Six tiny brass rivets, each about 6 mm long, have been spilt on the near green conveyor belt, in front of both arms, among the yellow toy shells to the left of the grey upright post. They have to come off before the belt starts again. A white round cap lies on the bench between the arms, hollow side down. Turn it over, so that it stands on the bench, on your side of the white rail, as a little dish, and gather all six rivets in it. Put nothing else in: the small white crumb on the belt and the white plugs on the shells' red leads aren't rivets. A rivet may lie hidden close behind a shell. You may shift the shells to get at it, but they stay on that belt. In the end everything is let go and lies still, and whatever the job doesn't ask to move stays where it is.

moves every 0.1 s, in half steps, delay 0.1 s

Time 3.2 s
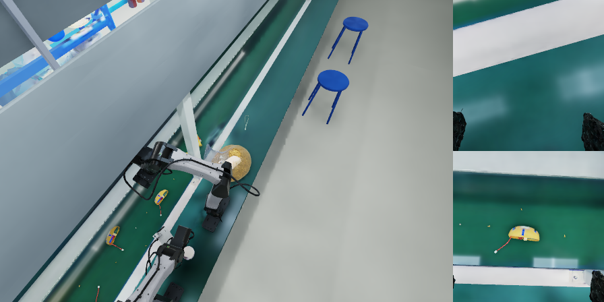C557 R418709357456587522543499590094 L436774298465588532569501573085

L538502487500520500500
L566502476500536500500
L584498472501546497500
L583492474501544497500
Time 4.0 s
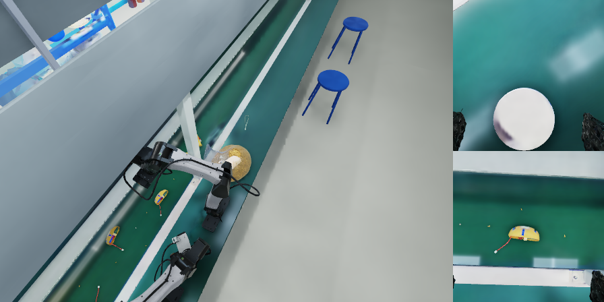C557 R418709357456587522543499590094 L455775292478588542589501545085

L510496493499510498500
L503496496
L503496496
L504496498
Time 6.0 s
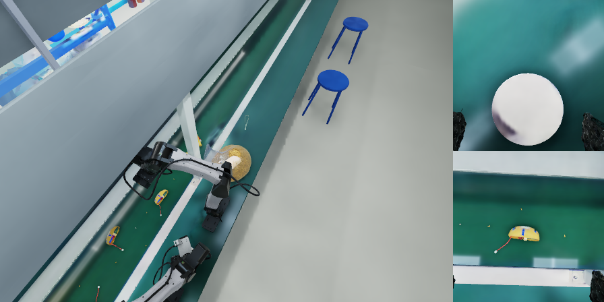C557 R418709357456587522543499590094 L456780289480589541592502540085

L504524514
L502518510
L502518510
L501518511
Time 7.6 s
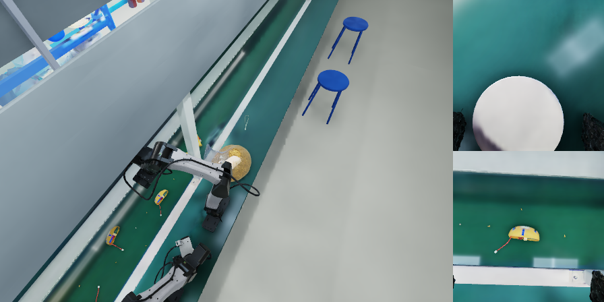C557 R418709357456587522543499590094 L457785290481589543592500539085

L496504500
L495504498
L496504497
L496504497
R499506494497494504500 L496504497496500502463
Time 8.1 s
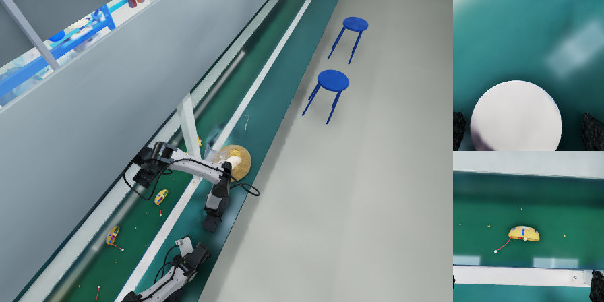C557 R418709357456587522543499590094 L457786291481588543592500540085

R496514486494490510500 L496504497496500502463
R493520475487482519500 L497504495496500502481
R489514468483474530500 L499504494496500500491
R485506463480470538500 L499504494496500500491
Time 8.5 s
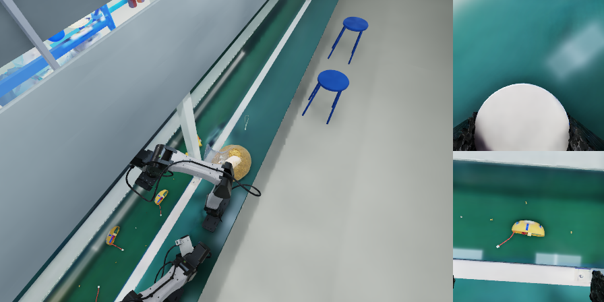C557 R418716355457589516539502592094 L456786292481588544592500540057

R476502458480466542500 L499504494496500500491
R471504456480464542494 L499478494
R470502455481462544494 L499450494498498496490
R469500453479462545495 L493426499506490480490
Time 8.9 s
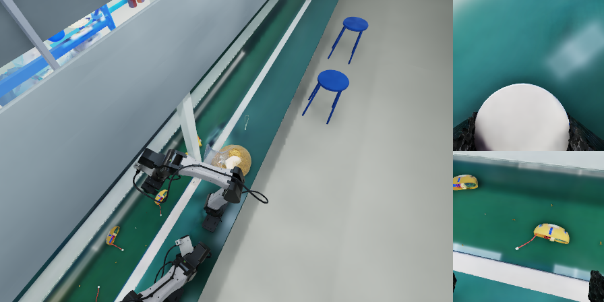C557 R419722350445584500527517595091 L456785291481588543592501540057

R469496453480462547500 L489404510518482458490
R469494453480462547500 L473406517524478447490
R471492452481460549500 L466418518524478442490
R471492452481460549500 L459442517521482441490
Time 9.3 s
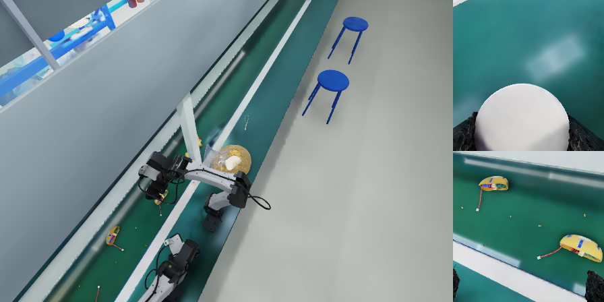C557 R417729344436575482510531594088 L451772294492586550583478551057

R473490451479460550500 L459458517519488442490
R474488450480460551495 L464462522523492441490
R476486449480460551495 L472452535531496439490
R479484450482460551500 L475442545541496437490
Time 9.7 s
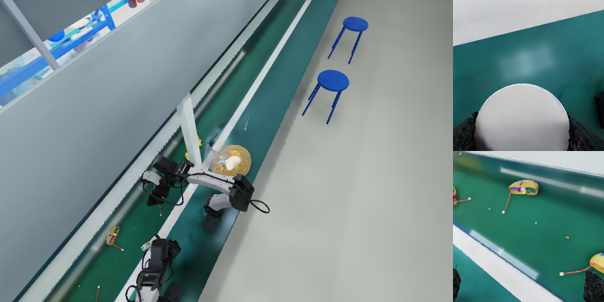C557 R415736338430562464492544590085 L438768295504583556561454564057

R480482452483460552500 L476432551546498438490
R481482454483460552500 L473430555549498439490
R481486456480462551500 L472426557552498440490
R481488456480462551500 L466424560552494440490
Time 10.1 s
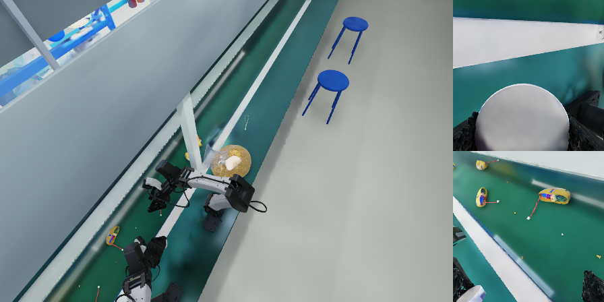C557 R414741331429545447471550581084 L428763299518570569533430563057

R484490457479462550500 L462416560552492442490
R486484460482464546500 L457410558553488444490
R487476464483468543500 L449408557553486444490
R491468471487472539500 L446406554551484445490
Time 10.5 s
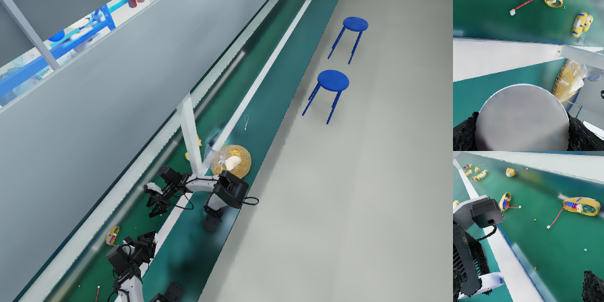C557 R412746327431528433454554571084 L419760306527552581500416554057

R496468473491476533500 L442408551550484446490
R499464478495480527500 L450412544546486452490
R502468481499486521500 L456416538543488460490
R504476485498488514500 L470422530537494471490
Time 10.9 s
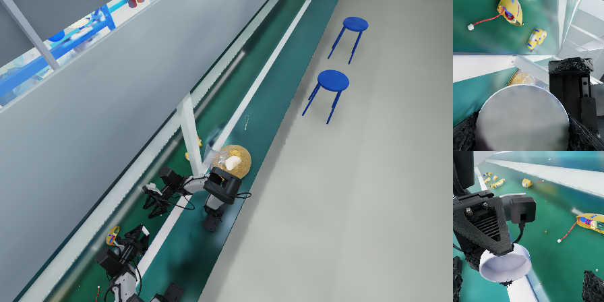C557 R411745325433518428443551565084 L409754312526530592467413537057

R507484486498490510500 L478428524533496480490
R507488486499490507500 L489436514527502492490
R506490489498492505500 L497448508520504500490
R504492489499494503500 L504458503515506504490
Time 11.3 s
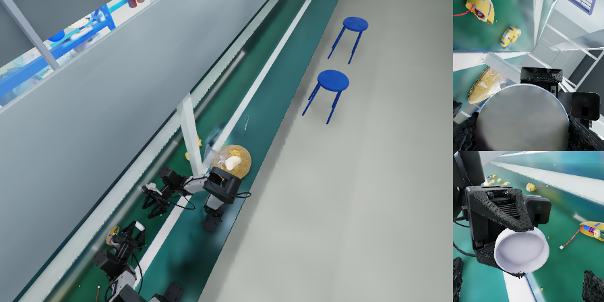C557 R411743324434515426440548564084 L405749315523518596454416527057

R504496494 L505466502513506505490
R503498496 L505470502511506506490
L505470502511506506490
L505476502509504505490
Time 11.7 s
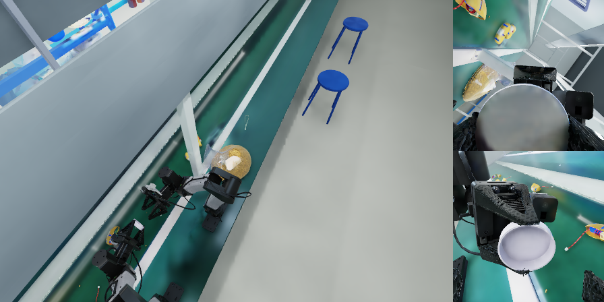C557 R411743323436514425438548562084 L405747315524515596453415525057

L503482501507504506490
L503488501504502505490
L503492501
L500494500
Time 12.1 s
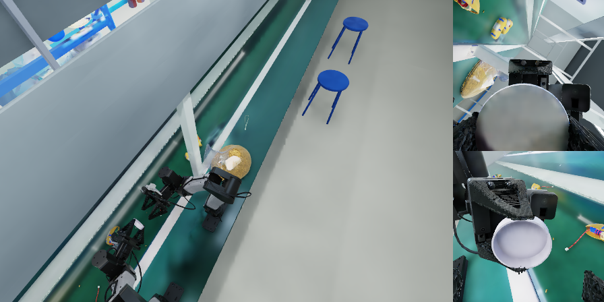C557 R411743323436514425438548562084 L405745316526512596455414523057

L500496500
L500496500
hold
hold
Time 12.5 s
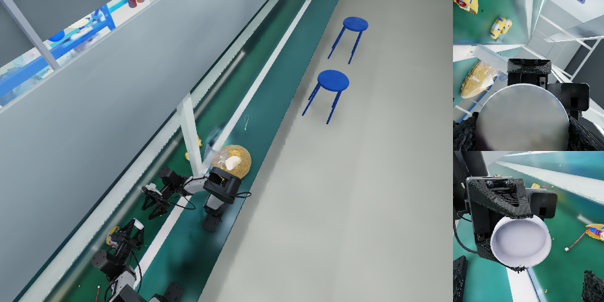C557 R411743323436514425438548562084 L405745315526512596455413523057

hold
hold
hold
R492502493
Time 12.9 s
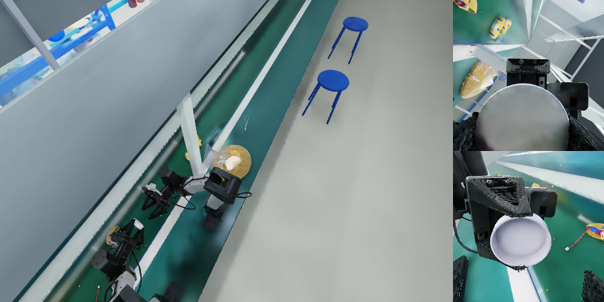C557 R412743323436514425438548562084 L405744315526512596456413523057

R486502484
R481504478
R474504483
R469508486501508502500
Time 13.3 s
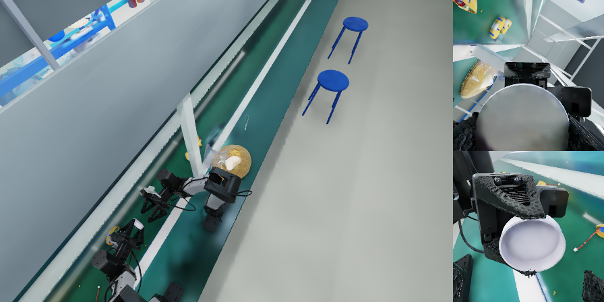C557 R412742319438514422436549560084 L405744315526512596456413523057

R466510489501508502500
R471508496501508502500
R473504499502510504500
R473500499503510505500
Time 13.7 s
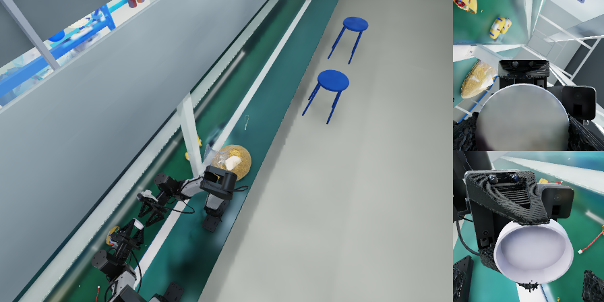C557 R409744315439515422436550559084 L405744315526512596456413522057

R473502495503508505500
R471504496502508504500
R472502498502508504500
R471498498501508506500
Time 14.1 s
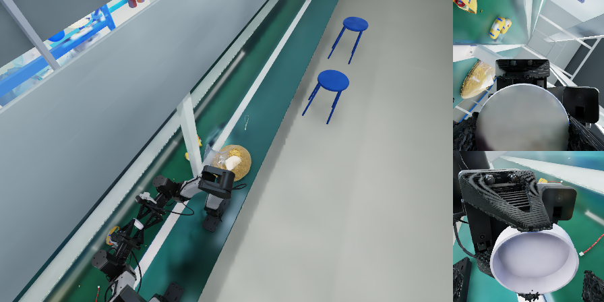C557 R408745313439515422437550559084 L405744315526512596456413522057

R471494500502508508500
R473492504502508508500
R477490507502508508500
R477490508502508508500
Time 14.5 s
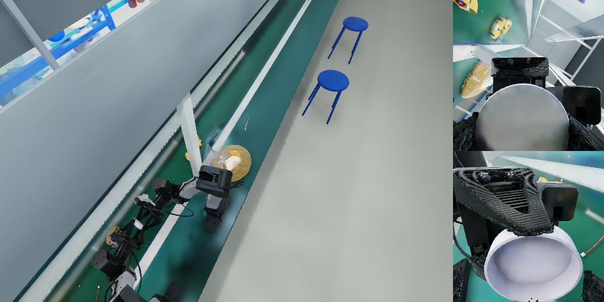C557 R407746312439516422437551559084 L405745315526512596456413523057

R480492509502508508500
R480492509502508508500
R480492509501506506500
R484494508501506506500
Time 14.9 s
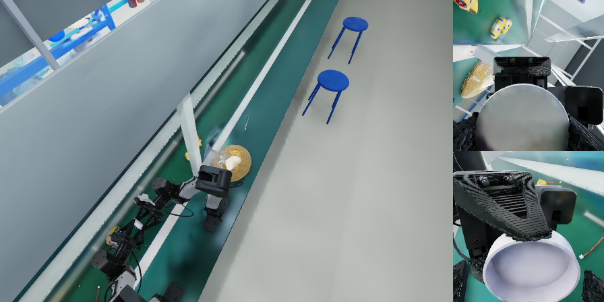C557 R406745312438515423437550560084 L405745315526512596456413523057

R489492505503504505500
R491490504503502505500
R495492503
R497494499
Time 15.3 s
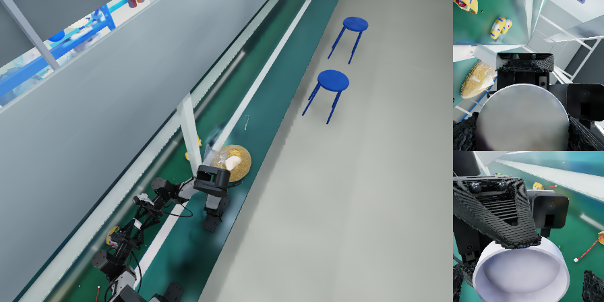C557 R404745313436514424438549561084 L405745315526512596456413523057

hold
hold
hold
R502500499500500500464
R502500499500500500464
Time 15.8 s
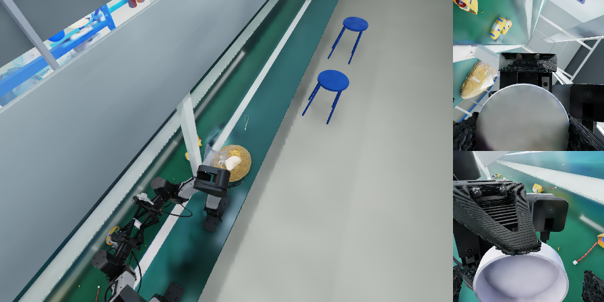C557 R404744313436514424438548562075 L405745315526512596456413523057

R502500499500500500481
R502500499500500500491
R502500499500500500491
R502500499500500500491
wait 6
L498498501500500500527
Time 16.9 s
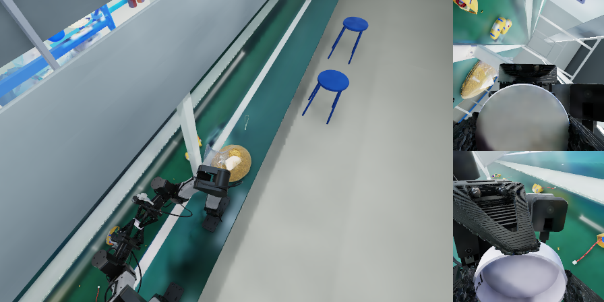C557 R404744313436514424438548562057 L405745315526512596456413523057

L500500500500500500527
L500500500500500500518
hold
hold
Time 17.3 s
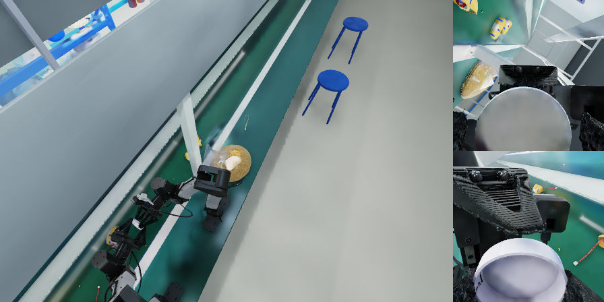C557 R404744312436514424437548562057 L405745315526512596456413523083

R501504502
R501504502 L492496473
L483494444
R512512497506502490490 L455504415490486516500
R521518492514504482490 L443520403477476531500
R539534484526508466490 L432540406462472542500
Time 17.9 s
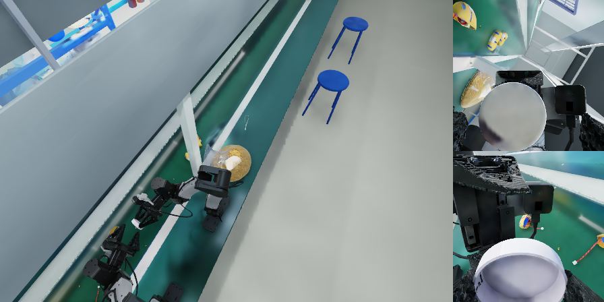C557 R404744312436515425438547563057 L397742307515515598460411520083

R550552479535510453490 L427562415450472544500
R554566479541514441490 L420582418436478541500
R559576485546516434490 L417588418428482539500
R566584489549518430490 L412586417420492537488
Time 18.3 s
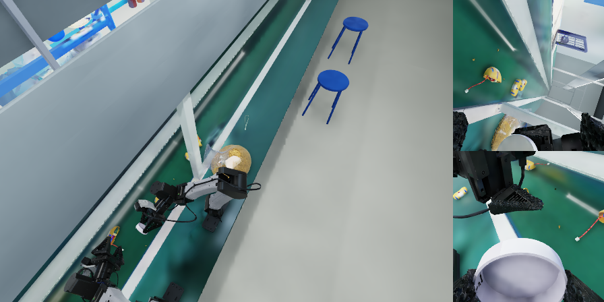C557 R411746307437535431447545572057 L382745294491536593480408533083

R568584494551520430490 L415590414414498534488
R570578498550522432490 L417588413411508527480
R570570503551524434490 L418584410409514523486
R569566505552528436490 L419582408409524514480
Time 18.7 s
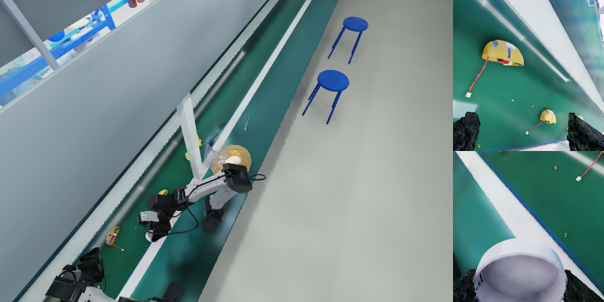C557 R420755302449566445462539583057 L365753283477565572496425566062

R569566505552528436490 L424580405409530508487
R569566510553530435490 L429578405410540496481
R568562512552530438490 L435576405413544488487
R566562513553530440490 L442578406416550477488
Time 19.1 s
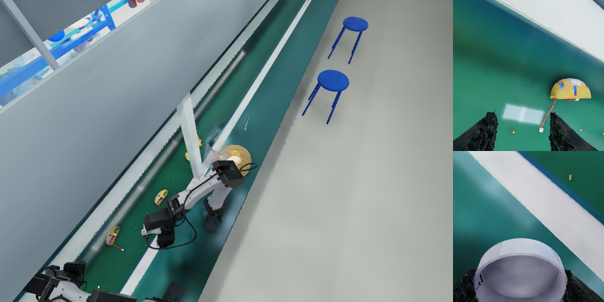C557 R430763297469589466476527593057 L348760273477587543513459590037

R564564514554528441490 L450580404419554469494
R555566518550526448490 L473586415430552464500
R547562520545524455490 L496592427440546462500
R535556523531518468490 L524590442459530464500
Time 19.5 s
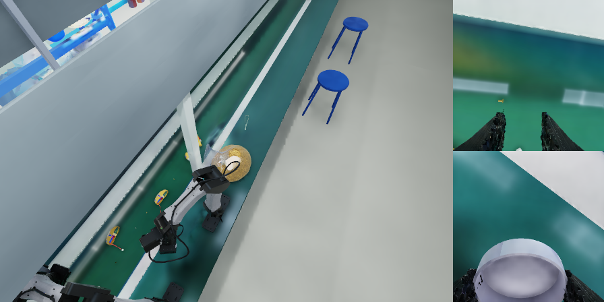C557 R436773295490599488489510599057 L332768263487598514535491593029

R528550522521514479490 L531584459474518473500
R521532521514510487490 L532562474485510478500
R518524520513506490490 L529546482491504482500
R517522518511504490490 L530544484493502481500
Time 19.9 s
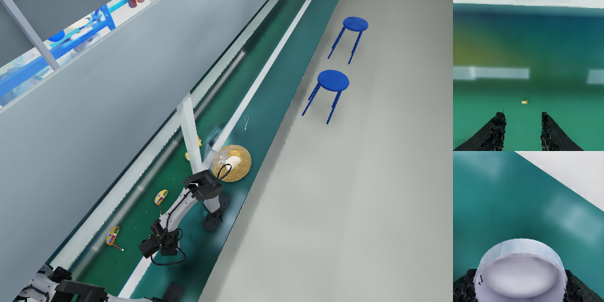C557 R438777296497600495494505600057 L332774259494600504544499590029

R517520516511504490490 L528544485493500481500
R517520516511504490490 L529544486493498481500
R517520516511504490490 L529544486494498483500
R516516515511504490490 L527538487495498485500
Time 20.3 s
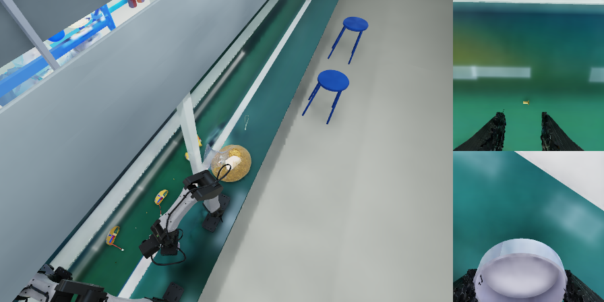C557 R439779296498600496495504600057 L333776259495600503545500589029

R512510512508502494490 L524524489497498488500
R511504508506502495490 L514510493498498492500
R509500509 L509504496
R509500509 L506502499
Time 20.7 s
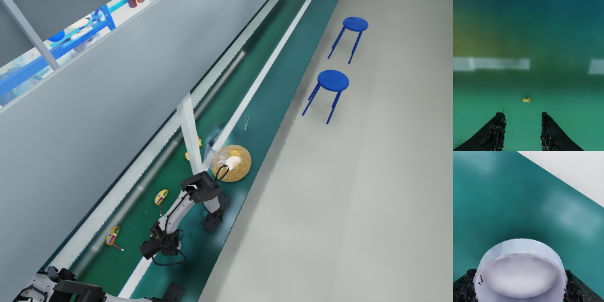C557 R439780297499600499496501600057 L335780257500600501544499590029

R508500507
R504500505
hold
hold
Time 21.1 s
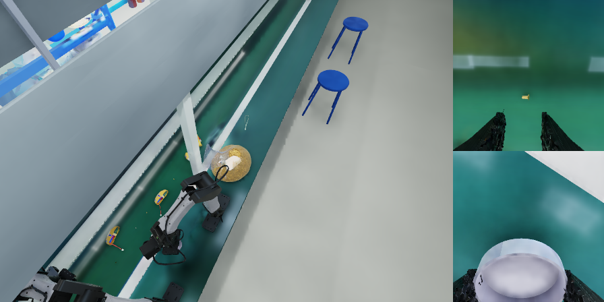C557 R440780298501600500497500600057 L336780257502600501544499590029

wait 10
R496508497498498501490 L500512500
R496518495497498504490 L503524501
R496518495 L503524501
R496518495 L498528501
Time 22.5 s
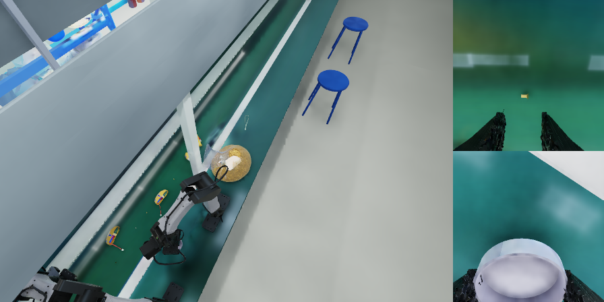C557 R441781298502600501497499600057 L337781257504600500544498590029

R495516494495498504490 L491526504501500506500
R493516494495498504490 L488526503502500508500
R495514494 L488522503502500508500
R495516494 L486518504502500508500
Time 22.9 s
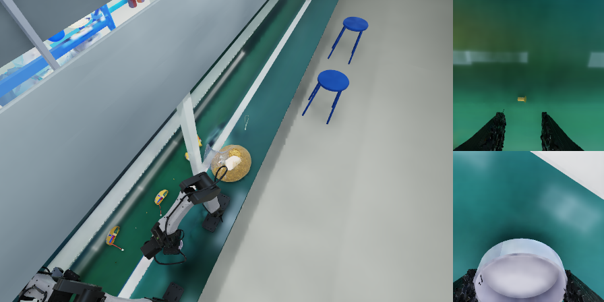C557 R441782298502600501497499600057 L339785256505600500544498590029

R495518494 L485516505502500508500
R495518494 L485516505502500508500
R495516494 L486518504501500506500
R495514494 L488518503501500506500
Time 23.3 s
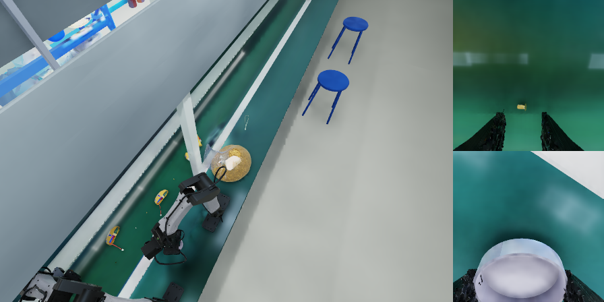C557 R441784298502600501497499600057 L338787257504600500544498590029

R495514494 L488516503501500506500
R496514495 L488514503501500506500
R495512494 L488512503501500506500
R495510494 L488510503501500506500
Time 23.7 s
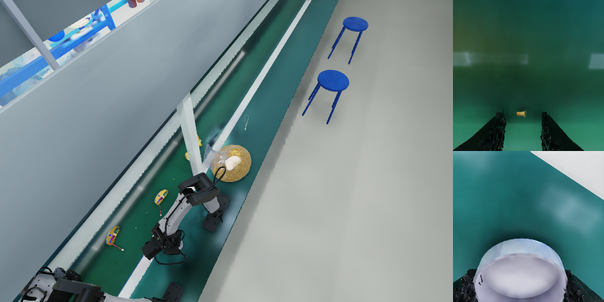C557 R441784298502600501497499600057 L338788257504600500544498590029

R496510495 L491508504501500506500
R496508495 L490506502501500506500
R496506495 L490506502501500506500
R498506496 L490504502
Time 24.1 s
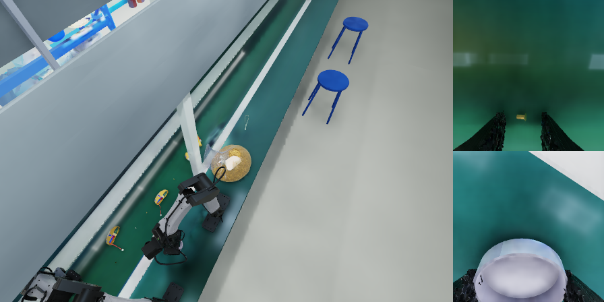C557 R441785298502600501497499600057 L338789257504600500544498590028

R499506498 L491504504
R499506498 L490504502
R499506498 L490504502
R499504498498498501521 L491504504501500506471
R499504498498498501521 L490506502501500506471
R498502496498498501515 L494504505502500504490
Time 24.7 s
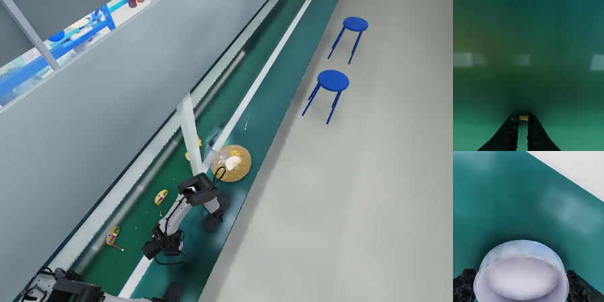C557 R440785298501600500497500600069 L338789256503600499544499590007

L495504504
R499470498 L497504504
R500440500 L497504504
R470416530499510498493 L497476504
